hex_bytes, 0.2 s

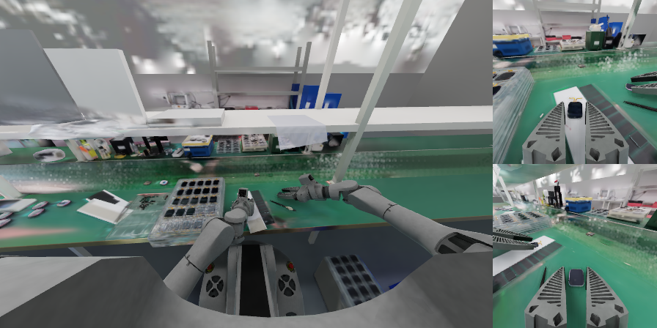R 208 572 613, -65 53 54, 64 0 77, 51. L -3 573 558, 11 53 84, 99 1 -14, 50. Base. Camera 594, 0 52 86, 100 1 0

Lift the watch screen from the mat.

7EB7F681480080080090B800800800800800800936800800800
